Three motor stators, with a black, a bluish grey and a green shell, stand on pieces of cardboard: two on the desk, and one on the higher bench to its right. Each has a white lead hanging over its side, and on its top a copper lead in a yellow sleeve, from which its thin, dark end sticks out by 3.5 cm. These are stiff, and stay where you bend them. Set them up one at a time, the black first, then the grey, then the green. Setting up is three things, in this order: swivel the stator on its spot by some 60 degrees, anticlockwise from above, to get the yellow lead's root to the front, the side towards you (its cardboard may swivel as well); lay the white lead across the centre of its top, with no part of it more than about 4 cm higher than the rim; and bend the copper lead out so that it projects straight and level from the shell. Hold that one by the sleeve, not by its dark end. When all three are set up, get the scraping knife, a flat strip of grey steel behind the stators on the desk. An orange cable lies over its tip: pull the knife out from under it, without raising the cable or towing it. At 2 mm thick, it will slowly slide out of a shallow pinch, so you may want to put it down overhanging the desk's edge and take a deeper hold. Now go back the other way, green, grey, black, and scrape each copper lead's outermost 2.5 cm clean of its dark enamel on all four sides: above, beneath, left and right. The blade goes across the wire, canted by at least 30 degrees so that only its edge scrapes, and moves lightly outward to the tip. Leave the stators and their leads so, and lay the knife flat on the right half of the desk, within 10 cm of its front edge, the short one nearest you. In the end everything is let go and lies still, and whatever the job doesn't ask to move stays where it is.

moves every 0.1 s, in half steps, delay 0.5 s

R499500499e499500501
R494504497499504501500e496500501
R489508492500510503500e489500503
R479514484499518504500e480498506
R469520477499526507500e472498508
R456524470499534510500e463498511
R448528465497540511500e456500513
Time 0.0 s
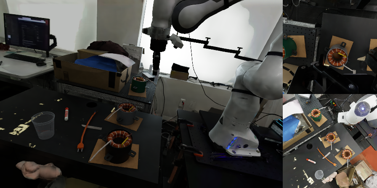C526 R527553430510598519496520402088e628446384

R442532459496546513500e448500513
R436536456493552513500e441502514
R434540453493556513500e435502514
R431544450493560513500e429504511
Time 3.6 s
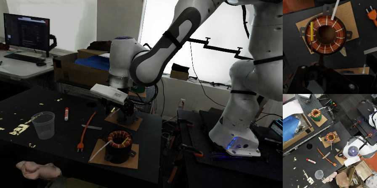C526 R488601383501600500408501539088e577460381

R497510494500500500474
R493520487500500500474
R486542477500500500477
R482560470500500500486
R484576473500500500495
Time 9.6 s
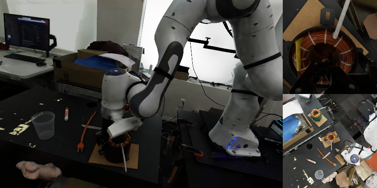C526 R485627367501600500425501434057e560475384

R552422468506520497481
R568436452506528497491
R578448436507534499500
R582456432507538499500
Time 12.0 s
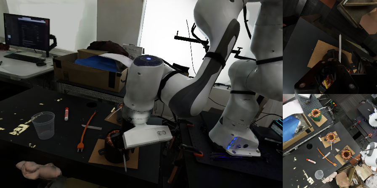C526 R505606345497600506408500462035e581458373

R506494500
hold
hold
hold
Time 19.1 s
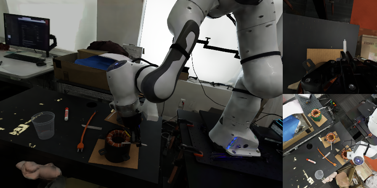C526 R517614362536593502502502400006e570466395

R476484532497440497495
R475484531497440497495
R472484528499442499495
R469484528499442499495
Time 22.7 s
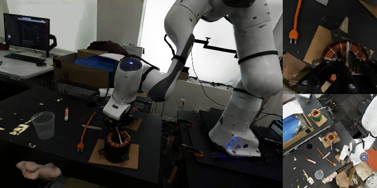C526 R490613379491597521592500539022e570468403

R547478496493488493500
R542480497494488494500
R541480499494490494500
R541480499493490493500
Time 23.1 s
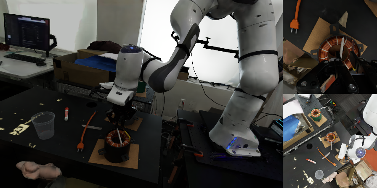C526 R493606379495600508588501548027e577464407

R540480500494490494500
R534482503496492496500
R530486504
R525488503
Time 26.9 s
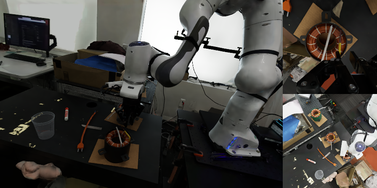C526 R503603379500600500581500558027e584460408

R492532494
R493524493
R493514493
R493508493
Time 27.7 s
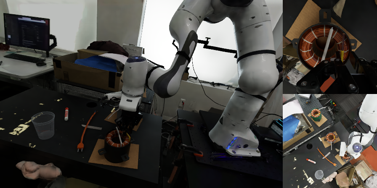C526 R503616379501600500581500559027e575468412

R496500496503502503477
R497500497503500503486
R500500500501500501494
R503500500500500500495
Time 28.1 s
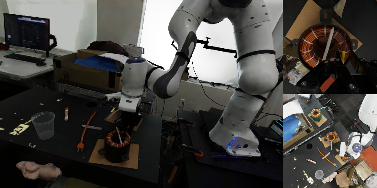C526 R503617379501600500581500559025e575468412

R503500500500500500495
hold
hold
hold
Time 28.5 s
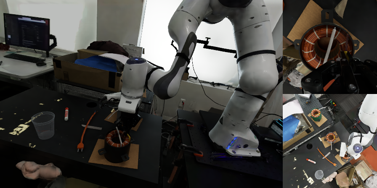C526 R502617378499600501581500559006e574468412

hold
R504500501500508500495
R506500503500516500495
R508498506501526501495
R511498506503534503495
R513496507507544504495
R516496507510548504495
R516496507510552504495
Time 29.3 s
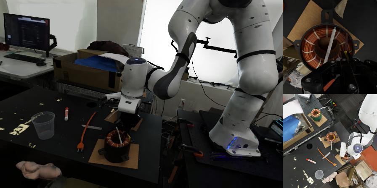C526 R502617378499600501582500557006e574468411

R517494506511554503495
R518496504508554503495
R518496504507554501495
R518496501503556500495
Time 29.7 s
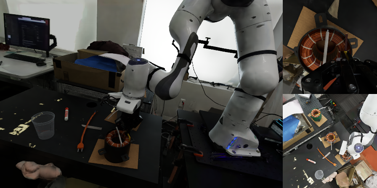C526 R503617379498600503591500542006e575467409

R518496501500556500495
R518496499499558499495
R518496499499558499495
R520496497499558499495
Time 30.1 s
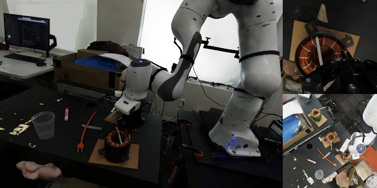C526 R505617380498600509599500517006e575465404

R518496496499558499495
R517496494499558499495
R517496494499558499495
R517496492499560499495
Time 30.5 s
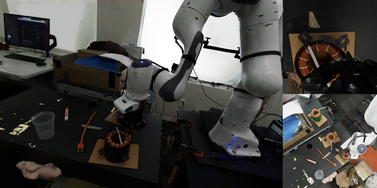C526 R507617380500600510599501489006e575464402

R517496492499560499495
R516496490499558501495
R514496489499558501495
R514496489497558503495
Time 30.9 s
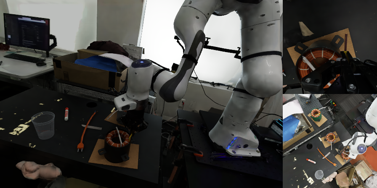C526 R510617379503600509592501462006e576463400

R513496487496558501495
R511496486494558503495
R510498487494558503495
R509498486496558504495
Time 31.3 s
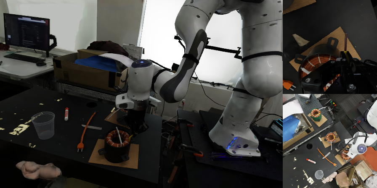C526 R511617378505600508578501437006e576462398

R509498486496558504495
R507498484496558507495
R506498486496558507495
R504496484497558506495
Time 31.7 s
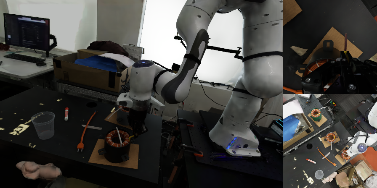C526 R513617376506600505557501418006e577461397

R504496484499558504495
R503496486499558504495
R501496484499558504495
R500496486499554501495
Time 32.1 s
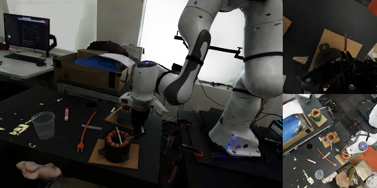C526 R514617374503600502532501405006e577461395

R500494489499550501495
R499494490499542499495
R500494492499536499495
R500494494499524499521
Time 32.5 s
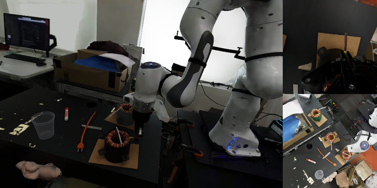C526 R514618372501600501504501400006e577460392

R500494497499514499521
R501494499499508499519
R504494499500506497510
R506484500
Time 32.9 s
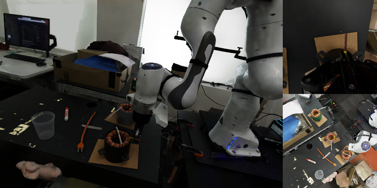C526 R514618370500600501480501402006e577460390

R507472501
R507450501
R513432501
R517412506503496494536
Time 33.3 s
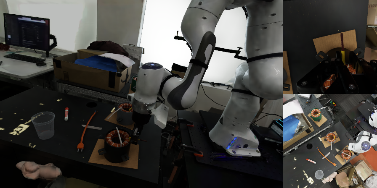C526 R513617370499600500473500404026e577460389

R523400509503496494536
R527400513503496494533
R530404513503494494524
R533422513503494494516
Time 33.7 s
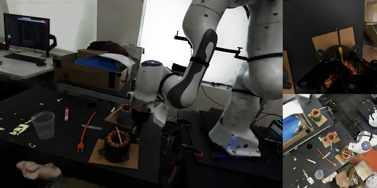C526 R512614369498600499470499405027e580458388

R531438511503494494507
R533464510501496493500
R530482510501496493500
R527496507500496492500
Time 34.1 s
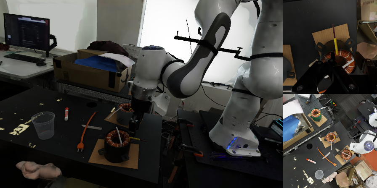C526 R510601368498600499470499405051e590453386

R525502506500496492500
R524502504499496493500
R523502506499496493500
R518500504500496494500
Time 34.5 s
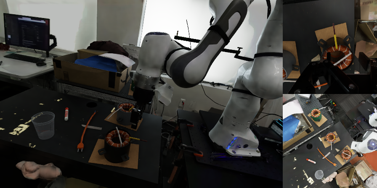C526 R511592369497600500470499405063e599449382

R511498503
R506496500
hold
hold
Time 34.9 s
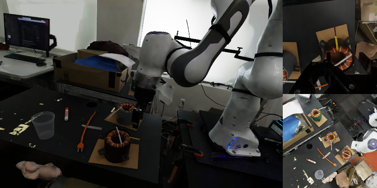C526 R512592369498600500471500404063e600449382

hold
hold
hold
hold
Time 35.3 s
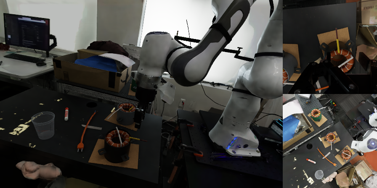C526 R514592370500600500472500404063e601449381

R487502513e490502507
R460500548497496500500e472508523
R422502603496492501500e446518548
R385508671494488503500e416532581
R367522740494486500500e394550614
R397532691496490499500e404546599
R409548723497488497500e402560617
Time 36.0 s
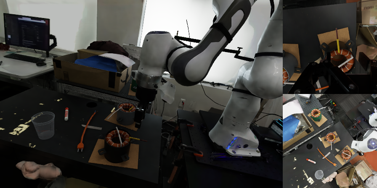C526 R514592370500600500472501404063e601449382

R430560747500486494500e411570626
R447548691501488496500e431558600
R466554712504488496500e440564605
R483556698504488496500e450564598
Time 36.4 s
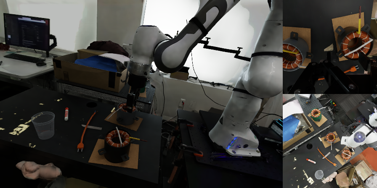C526 R502589395497600499476498403063e596451389

R490548665504490496500e460556582
R490540609503492494500e467544558
R486532554503494494500
R482524518504494496500
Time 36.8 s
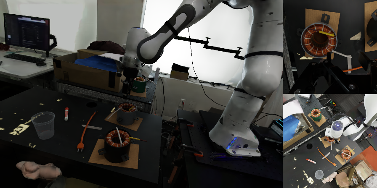C526 R495593428498600498480498402063e587457404

R484518507504496496500
R487516507504496496500
R490516510
R493516510
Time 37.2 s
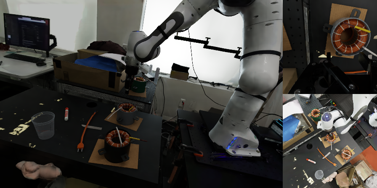C526 R496597451499600499483498401063e584462413

R494514508
R497510506
R499504504
hold
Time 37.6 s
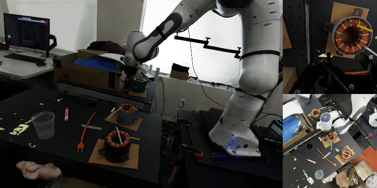C526 R494598451499600499486499401063e583463415

R501496499
R501496499
R503496497
R504496499
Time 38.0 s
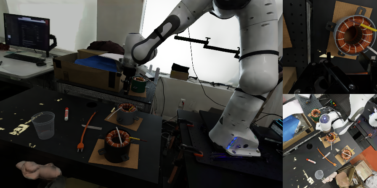C526 R493600452501600500486500401063e581465416

R504496499
R504496499
R504496499
R504496499
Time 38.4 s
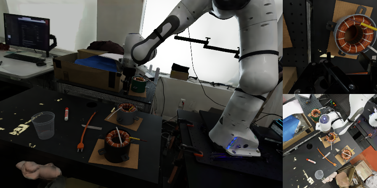C526 R493600452501600500486500401063e581465416

R504496499
R503496500
R504498499
R504498499
hold
R504500499
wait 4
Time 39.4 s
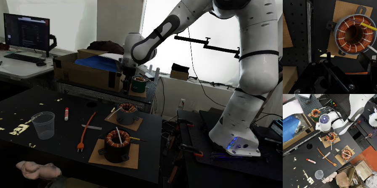C526 R493600452501600500486500401063e581465416

hold
hold
R506512500
R513522499
R524544496
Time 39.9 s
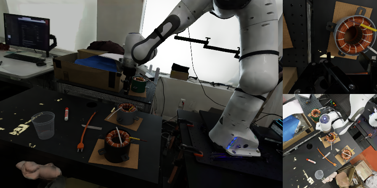C526 R494600452501600500486501401063e581465415

R530562496
R524580499
R514592500
R500590500
R490584501
R484574501
R480566503
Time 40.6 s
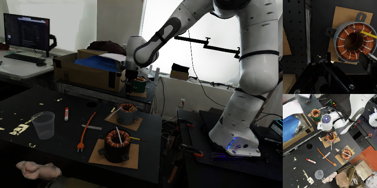C526 R498605451502600500485500401063e581465416

R477558503
R475552506
R475544508
R475540508
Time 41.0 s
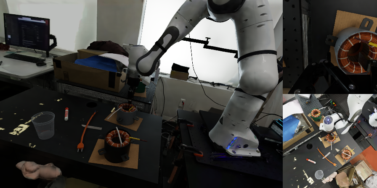C526 R502615451502600500486500401063e579469419

R475530508501502504460
R475524508501502504460
R476520507501500504460
R476518507501500504460
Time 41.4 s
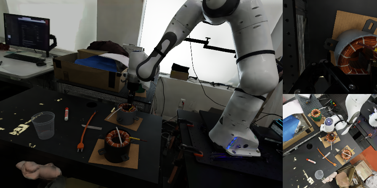C526 R503622450502600500486500401063e576472421

R477518508501500504460
R483518508501500501465
R486518506501498501466
R487518504501498501466
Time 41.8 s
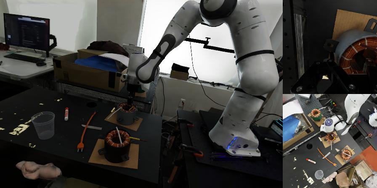C526 R502624450502600499485500401046e575474422

R490518504
R490518504
R490518504
R490518504
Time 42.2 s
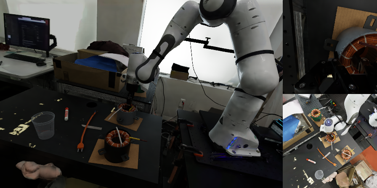C526 R501624451501600500485500401035e574474422

R487520504501492501490
R484522504501484501490
R482522504500472500490
R479522504499464501490
R479522504499454501490
R483522506499448499490
R487522507499444499490
R493522507499442496490
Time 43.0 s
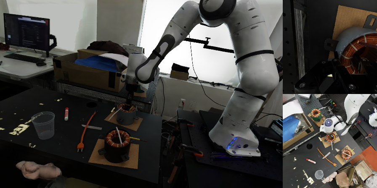C526 R500624451501600501487501401034e574475422

R499522510499442496490
R504522513497442494490
R506522514499440493490
R507522516500440494490
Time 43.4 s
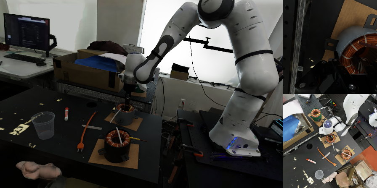C526 R495624450498600501507501400034e573476423

R506522511500440494490
R504522510500440494490
R506522511500440494490
R508522514500440494490
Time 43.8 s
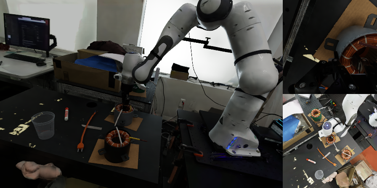C526 R492624448498600501532502405034e573478425

R510522516500442494490
R510522516500444494490
R511522514499452493490
R511522514497460494490
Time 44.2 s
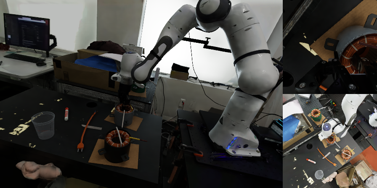C526 R489624446497600501555502417034e573479426

R513522513497472494490
R513522510497482494490
R513520510497488494523
R513520510497490494523
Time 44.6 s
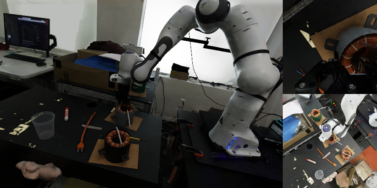C526 R488624446498600501574503433034e573480428

R513520510497492494523
R507516510497494497516
R497504506497498500507
R493496501
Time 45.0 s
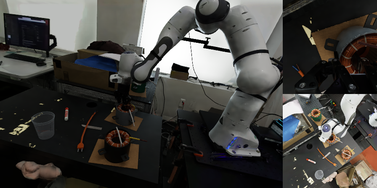C526 R488624446498600501581503441034e574481429

R492476497
R496464496
R500442494
R506422494500500500500
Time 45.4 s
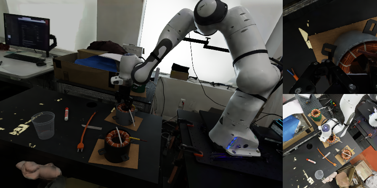C526 R490627448500600501583500444057e574482430

R514414486501494499477
R521412476501488499477
R537424458501476499481
R550438439501468499490
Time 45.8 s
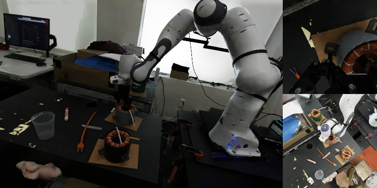C526 R489626448500600500583500445057e574483431

R561456425501460499500
R567466419503456497500
R568470421504452499500
R565472424506450500500
